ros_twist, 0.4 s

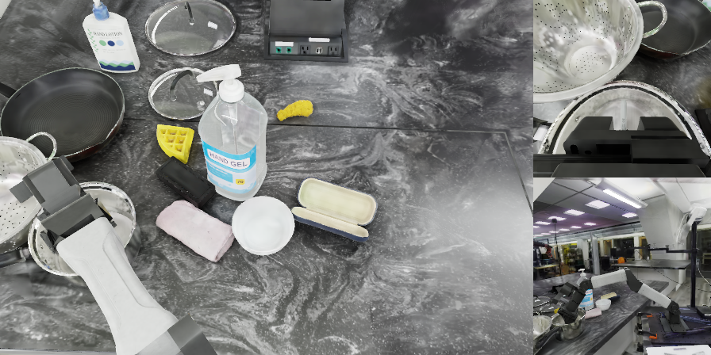R 587 123 39, 57 17 -80, 29 -96 0, 8. Camera 152 1 757, 47 -26 -84, -47 -88 1

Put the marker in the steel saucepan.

twist: {linear: {x: 0.000, y: -0.001, z: 0.001}, angular: {x: 0.00, y: 0.00, z: 0.00}}
gripper: {position: 0.000}
